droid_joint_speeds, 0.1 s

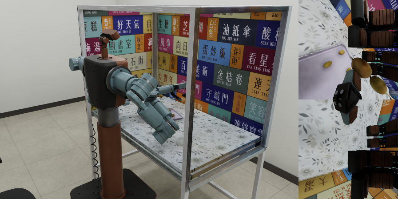R joints 128 -78 16 120 -49 -94 -133, 422 -275 262, 10 -20 -97, -88 44 -18, 38, tips -73 -73 108, -78 -120 115, -57 -134 113, -14 -81 62, 5 -92 52. L joints -89 -97 -73 87 -123 -28 -32, 483 74 167, 42 -3 -91, 87 -29 41, 17, tips -66 83 98, -71 112 107, -46 118 104, -12 83 62, 8 92 53. Camera -723 -1440 851, 56 76 -34, 81 -59 0

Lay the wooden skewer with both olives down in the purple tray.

[-0.01, 0.09, 0.07, 0.09, 0.08, 0.08, 0.02, 0.72, 0.000, 0.000, 0.000, 0.000, 0.000, 0.000, 0.000, 0.000, 0.000, 0.000, 0.000, 0.000, 0.000, 0.000, 0.000, 0.19, -0.03, 0.31, 0.40, 0.42, 0.95, -0.47, 0.92, 0.000, 0.000, 0.000, 0.000, 0.000, 0.000, 0.000, 0.000, 0.000, 0.000, 0.000, 0.000, 0.000, 0.000, 0.000]
